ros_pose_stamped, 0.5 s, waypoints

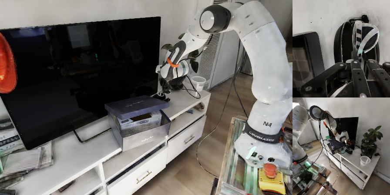R 582 -340 120, 19 -17 -97, -88 40 -24, 8. Camera 138 690 752, 43 -73 -53, -86 -51 2
pose: {position: {x: 0.5816, y: -0.3404, z: 0.1197}, orientation: {x: -0.534, y: 0.836, z: -0.124, w: 0.032}}
gripper: {position: 0.0081}

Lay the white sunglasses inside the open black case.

pose: {position: {x: 0.5995, y: -0.3241, z: 0.1175}, orientation: {x: -0.566, y: 0.813, z: -0.134, w: 0.030}}
gripper: {position: 0.0002}
